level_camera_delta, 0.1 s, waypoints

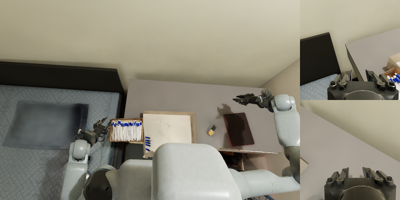R 593 1072 434, -34 84 43, 82 4 56, 37. L -258 1069 282, 32 59 74, 90 5 -43, 36. Camera 1289, 1 93 36, 100 -1 0

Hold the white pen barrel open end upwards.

R470515481494483502484 L539524558501524504478
